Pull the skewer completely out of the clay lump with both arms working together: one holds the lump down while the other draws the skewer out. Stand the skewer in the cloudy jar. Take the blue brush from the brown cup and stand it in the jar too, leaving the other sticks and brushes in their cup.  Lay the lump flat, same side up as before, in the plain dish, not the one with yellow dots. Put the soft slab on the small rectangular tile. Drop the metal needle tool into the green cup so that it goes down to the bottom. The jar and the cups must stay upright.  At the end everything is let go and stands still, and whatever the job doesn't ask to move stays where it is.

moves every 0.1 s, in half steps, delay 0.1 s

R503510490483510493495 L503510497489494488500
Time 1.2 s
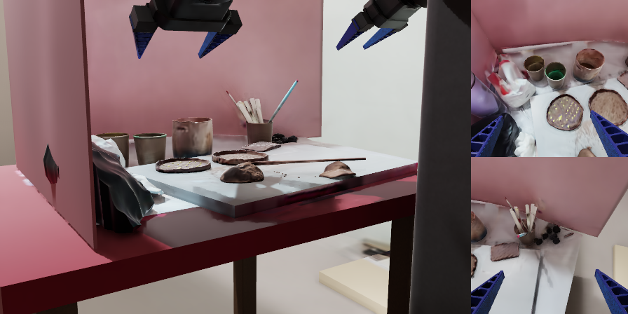C511 R557496543441556558569498572104e642456454 L470500473459557571587500550103e537457370

R503522482468518487495 L508522494477490479500
R499522475454528481487e427540560 L509520498470486473500e447530554
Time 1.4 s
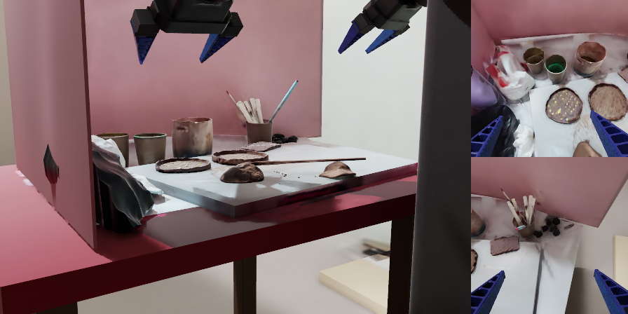C511 R558499541446563555572502569101e638458455 L471502471460564566585498552103e536459373

R503532468441536473490e411540595 L509524496467484470500e422530561
R495530465439534472485 L508522500466486472500
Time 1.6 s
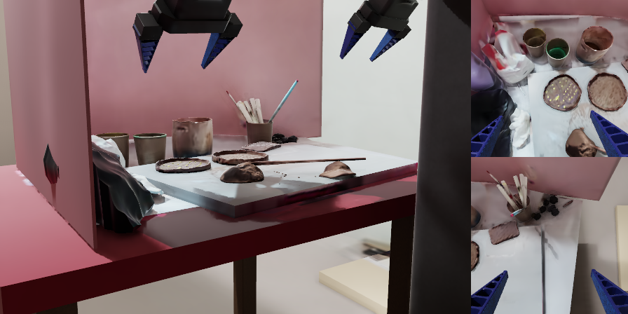C511 R560503537458578547581508559093e630462461 L472505470465575556581495558103e531462379

R495534465437536472490 L511526499465484469500
R498538462435538471485e490474697 L511528497465484469495e416508582
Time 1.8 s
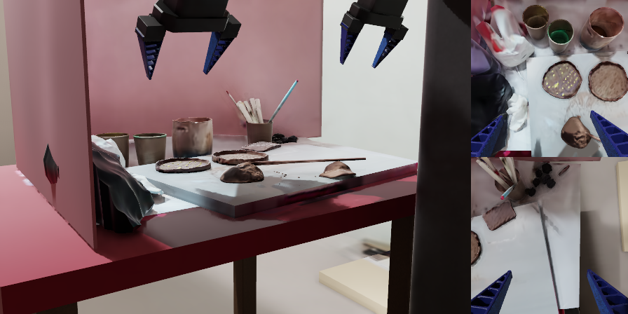C511 R559505534469588536586510549086e621465469 L473507470469583547579495562103e525464385

R497538458435538471490e553428752 L509528496465484469495e408496574
R521550450429540459485e527418720 L510530493463486469495
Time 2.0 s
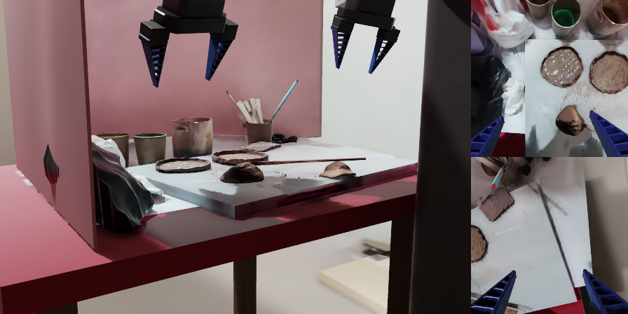C511 R556509529479596517593515533075e616463486 L475511469479593530572494569101e516465396

R528552444420546452489e469426660 L516528496463484469500
R521544450436560463486e461464570 L518528497464482467500e365448543
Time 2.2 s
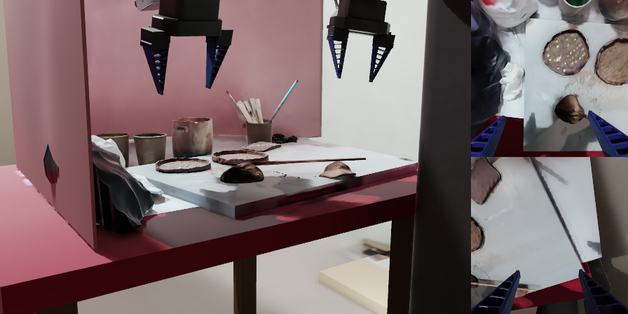C511 R556513524487599500596512523068e619458501 L476514468486597520569495572098e510464401

R500538450460568478491 L511530491461486470500
R491538437471572485486 L515538490476476489494
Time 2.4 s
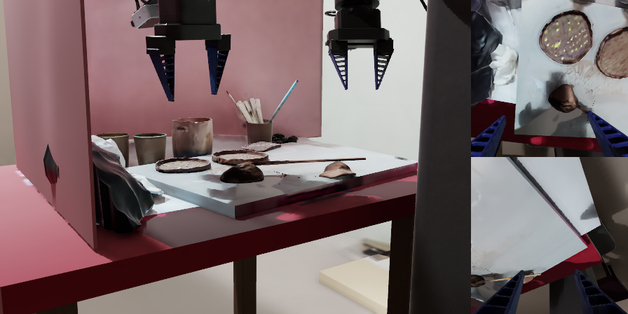C511 R558518518499597474600499494057e614454509 L480517468501600504562496578097e496459407

R490538433473576486490 L531546494493466504494
R487538430475578487487e531522457 L550554493502462513492e530518467
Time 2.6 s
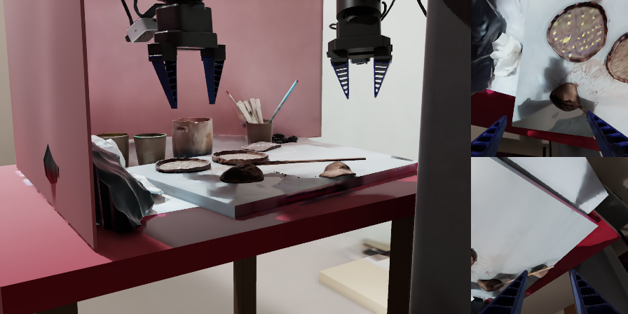C511 R557522511496594465594492468048e614456505 L481521467503600497553501585094e493457409

R485538427476578489491e542518454 L553554496507458521495e534518460
R486538425476574489487 L558554494508460523493
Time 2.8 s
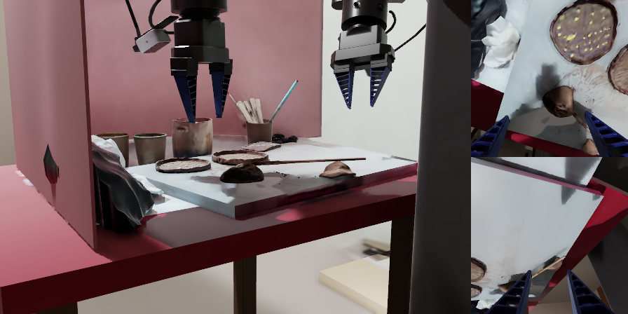C511 R555526504489591459580484443040e617459500 L485527467497600499539502592089e497460406

R483536420474574488491 L565554498509458521495
R481536426477574487487 L557546497508466517494
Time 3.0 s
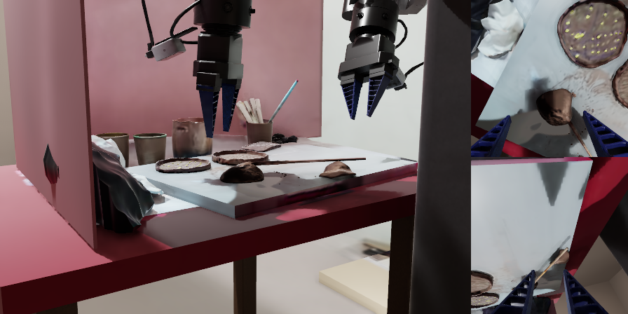C511 R553530496481587455561475425032e621461492 L491532466487599501523502597085e503462403

R483536427476574489491e542508416 L547538497506474514500e534510491
R487526444481556493491e543500446 L524520496502484507500e501500496
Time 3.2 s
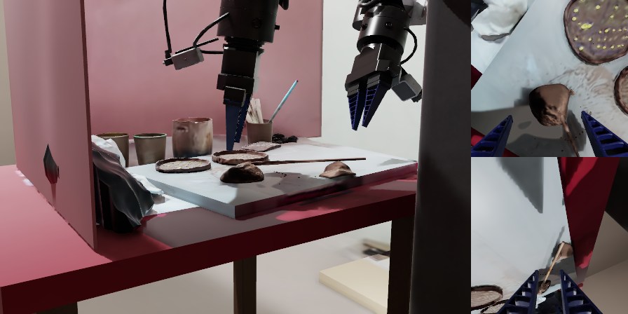C511 R551533489472584454537465414024e624463483 L496537467481598502511500599082e509464401

R496518457487536494495 L509508496
R495506480495518496500
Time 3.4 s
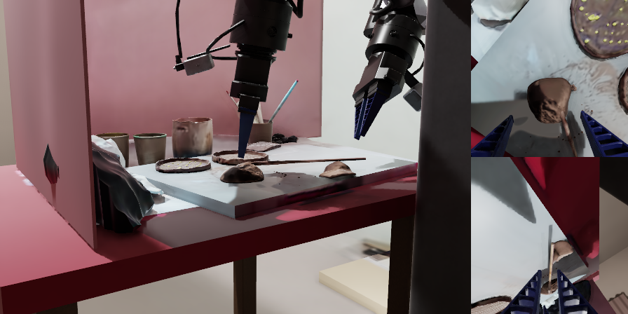C511 R550536484466583455520459411019e627463478 L498538466480598502507500600081e509464401

R500502492
hold
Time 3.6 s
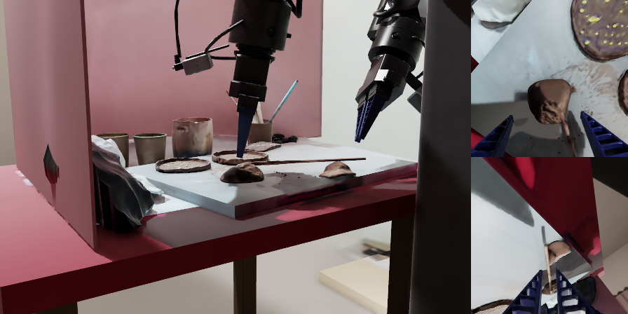C511 R550536482465582455515457411017e628463475 L498538466480598502507500600081e509464401

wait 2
R500504500 L499504502
R499508498500498500500 L501510502
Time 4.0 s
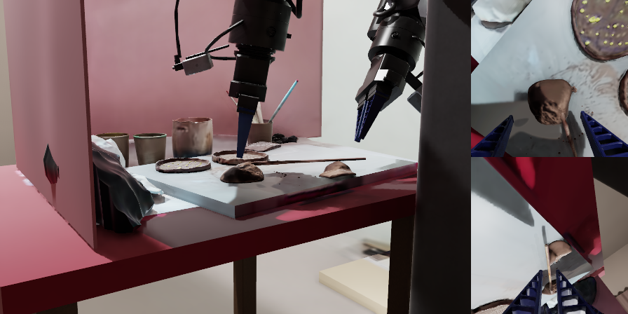C511 R550537482465582455515458411017e628463475 L498538466480598501507500600081e509464401

R499512496 L501512502
R499508498e516494525 L501508502e482496503
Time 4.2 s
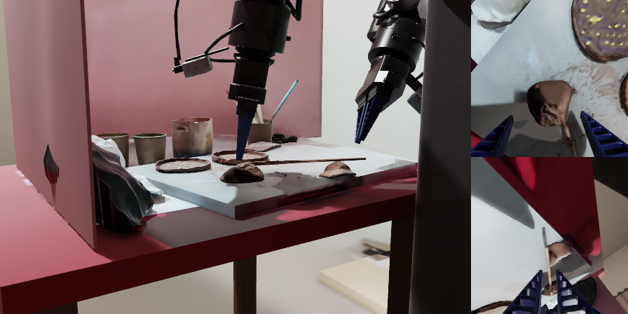C511 R550537481465582455516458411017e628463476 L498540466480598501507500600081e508464401

R501510498e518492530 L501508502e479494502
R502512499 L498510501
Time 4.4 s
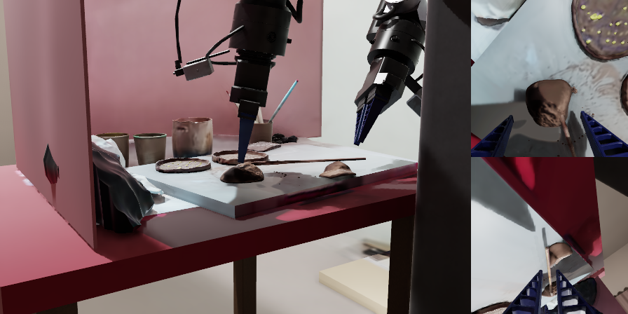C511 R550538481465582455515458411017e629463478 L498540466480598501506500600081e507464402

R500512494500498500500 L502512501
R497510495 L500512500
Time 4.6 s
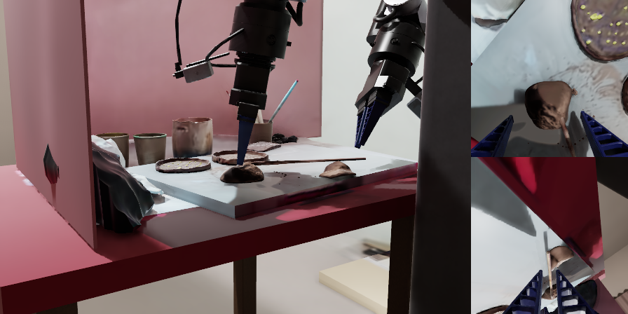C511 R550539481466582455516458411017e630462479 L498542467480598501507500600081e506463402

R495510495 L502512501
R495512495e503496518 L501512502e486496504
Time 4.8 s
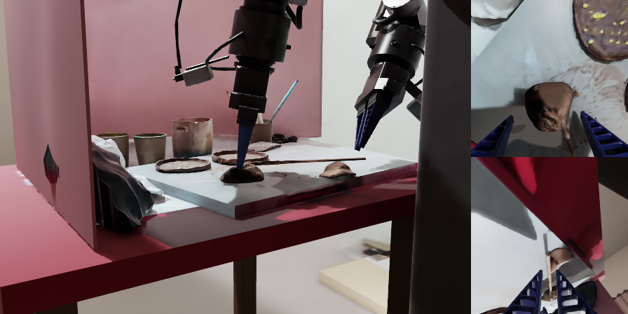C511 R550540480466582455516458411017e630462479 L498543466480598501507500600081e506463402

R497508497e508496523 L501508502e484494506
R501508496 L498508501
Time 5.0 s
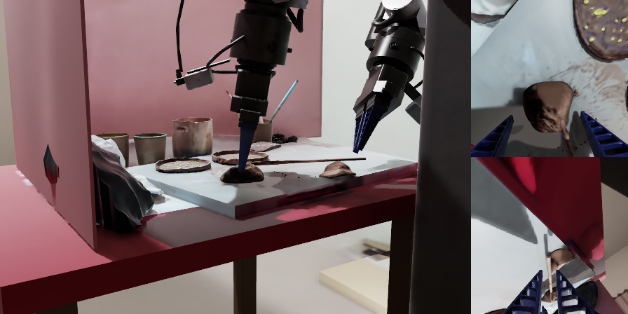C511 R549541480466582455516458411017e630462480 L498544467480598501506500600081e505463402

R497508495 L500510500
R495512495 L500512500
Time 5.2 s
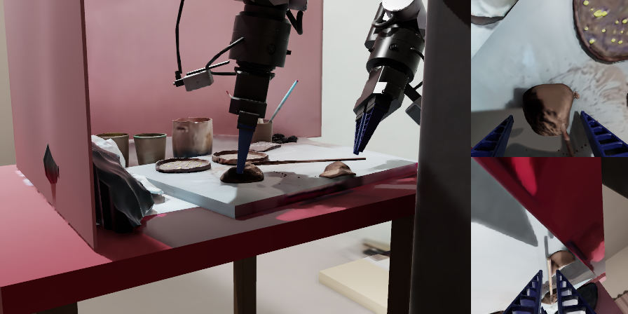C511 R549542480466582455516458411017e630462481 L498545467480598501507500600081e504463403

R493512494 L502512501
R495512495 L502510501
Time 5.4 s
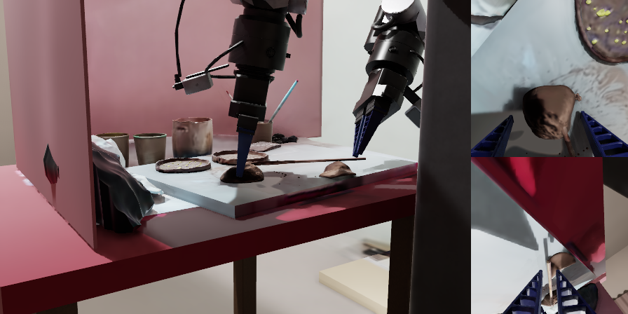C511 R549543479466582455516458411017e630462481 L498546467480598501507500600081e504463403

R495510495e501498513 L502508501
R497506497e503496518 L501506502e488496505
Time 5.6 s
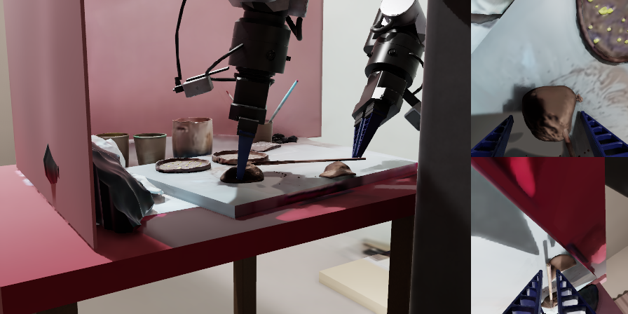C511 R548544479466582455516458411017e629462482 L498547466480598501507500600081e504463403

L501504502e486496504
hold
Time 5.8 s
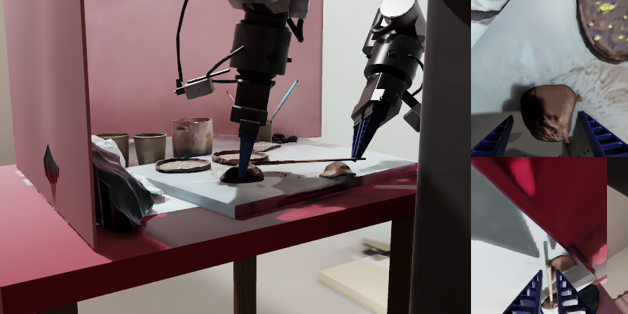C511 R548545478466582455517458411017e630462483 L498548467480598501506500600081e504462403

L500502500
L500502500
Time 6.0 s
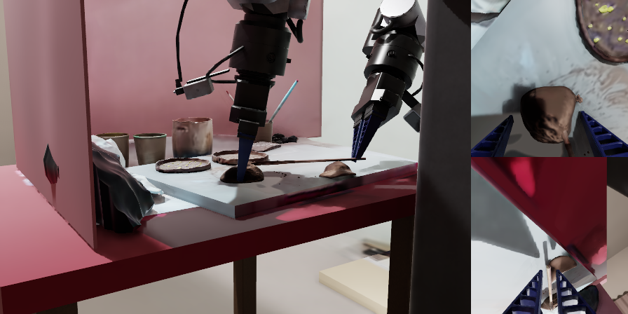C511 R548545478466582455517458411017e630462483 L498548467480598501507500600081e503462404

L500504500
L502504501
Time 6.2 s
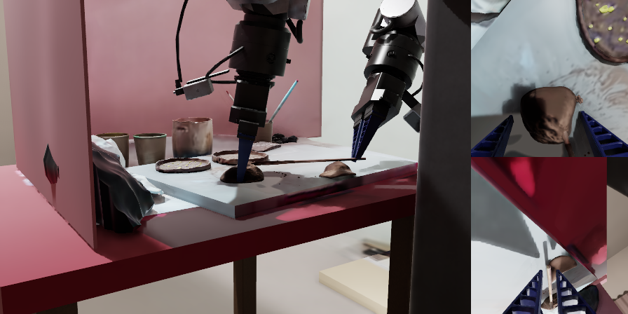C511 R548545478466582455517458411017e630462483 L498548467480598501507500600081e503462404

Re505496512
Re504496514 L502502501
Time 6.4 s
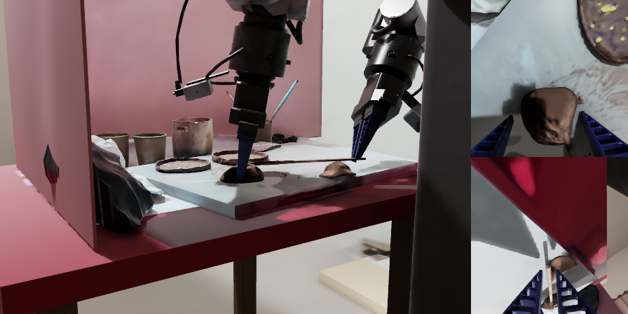C511 R548545478466582455516458411017e630462483 L498548467480598501507500600081e503462404

L502504501
L500504500e491496504
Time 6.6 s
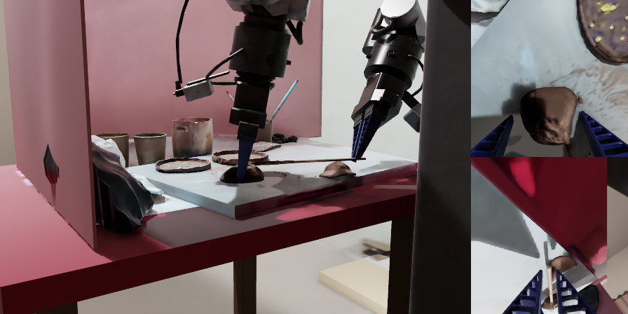C511 R548545478466582455517458411017e630462485 L498548467480598501507500600080e503462404

L500504500e489496503
L500500500
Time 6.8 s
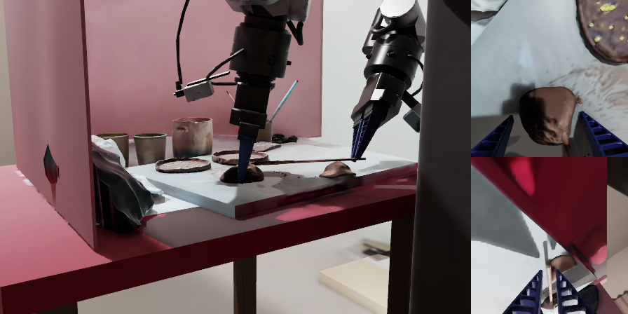C511 R548545478466582455517458411017e630462485 L498549467480598502506500600080e502462404

hold
hold
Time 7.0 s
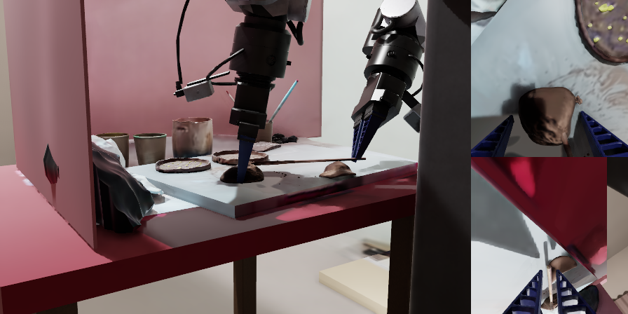C511 R548545478466582455516458411017e630461485 L498549467480598502507500600080e502462404

hold
L500500500500500500460
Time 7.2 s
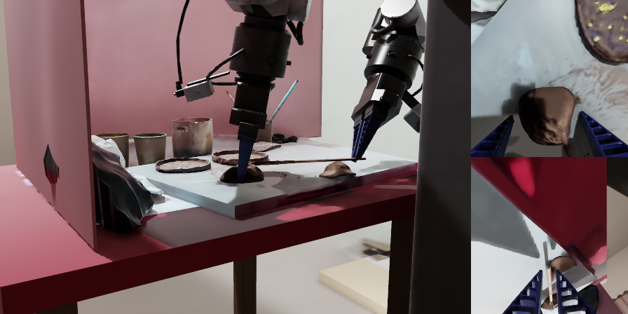C511 R548545478466582455516458411017e630461485 L498549467480598502507500600080e502462404

L500498500500500500460
L500498500500500500460
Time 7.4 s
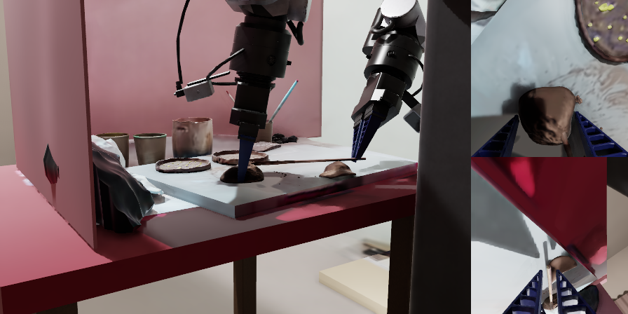C511 R548545478466582455516458411017e630461485 L498549467480598502507500600061e502462404

L500498500500500500460
L500498500500500500460
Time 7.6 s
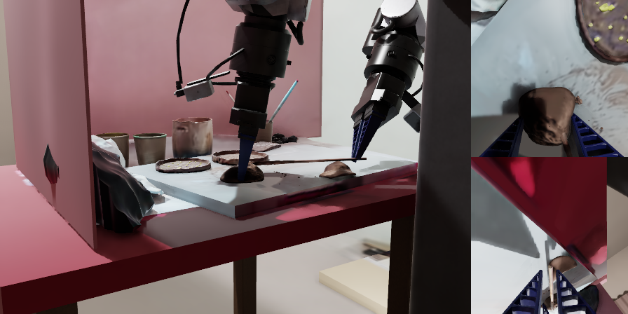C511 R548545478466582455516458411017e630461485 L498548467480598501507500600055e502462404

L500498500500500500460
R499502498 L500500500
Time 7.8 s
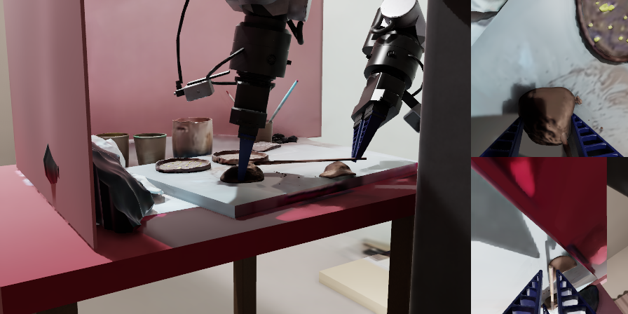C511 R548545478466582455516458411017e630461485 L498548467480598501507500600055e502462404

R500504494 L500502500
R502504494499500502483
R501502496500498500483
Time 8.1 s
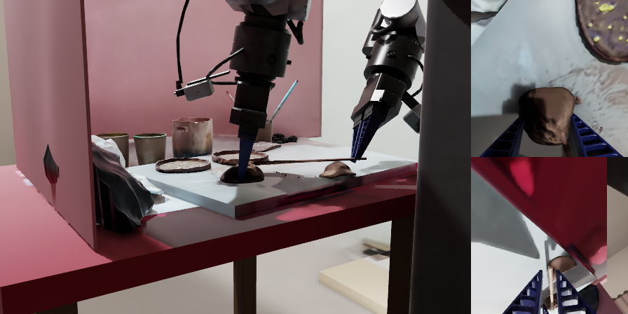C511 R548545478465582455517458411012e630461485 L498548467480598502507500600055e502462404

R502502499500500500494
hold
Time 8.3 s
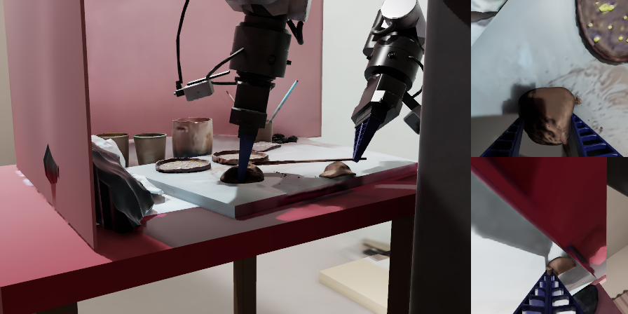C511 R548545478465582455517458411003e630461485 L498548467480598502507500600054e502462404

hold
hold
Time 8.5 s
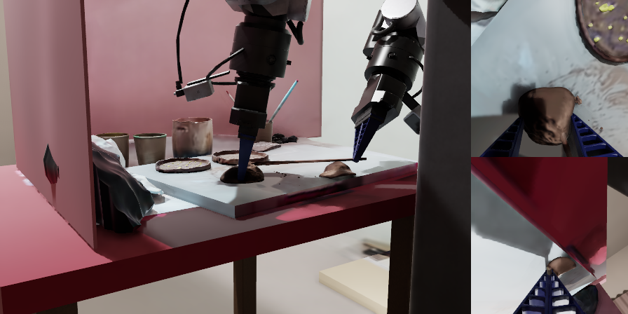C511 R548545478465582455517458411003e630461484 L498548467480598502507500600054e502462404

R510500501
R520500504
